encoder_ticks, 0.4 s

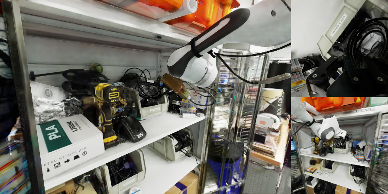R joints 0 17 4 -106 23 171 24, 791 37 147, 73 14 -67, 42 68 60, 25. Camera 167 443 286, 87 -45 -21, -45 -89 3
2050,2239,2093,837,2313,3995,2321,25

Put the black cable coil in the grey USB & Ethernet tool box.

2080,2325,2059,940,2275,3976,2362,0
